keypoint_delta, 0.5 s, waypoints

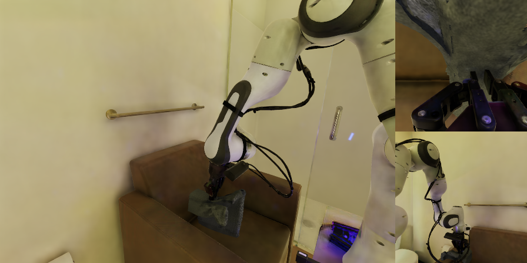R 75 422 648, -10 99 7, -62 0 -79, 17. Camera 440, 1 21 98, 100 -3 0

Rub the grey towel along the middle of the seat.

R425471464488499491509500518
